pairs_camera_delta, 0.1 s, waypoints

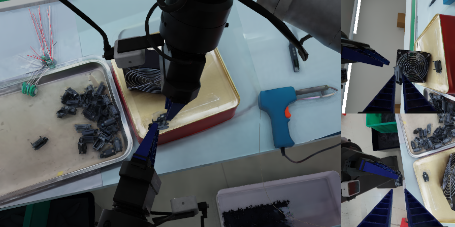R -5 -5 681, -27 68 69, -7 -72 69, 25. L -26 30 706, 32 -88 36, 10 41 91, 15. Camera 855, 0 -33 -94

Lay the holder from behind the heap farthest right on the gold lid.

R: position x=+1 y=+3 z=+5 rotation rx=+0.0 ry=+0.6 rz=+0.3 grip=-1 | L: position x=-1 y=+0 z=-1 rotation rx=+0.0 ry=+0.0 rz=-0.1 grip=-15
